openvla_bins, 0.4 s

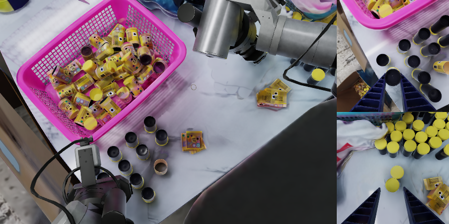R 210 -164 933, 46 -6 89, 60 75 -26, 47. L -141 152 826, -10 -18 98, 98 -20 7, 28. Camera 899, 0 -33 -94

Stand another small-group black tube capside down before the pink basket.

133 133 150 128 128 128 118 127 135 146 128 127 128 43
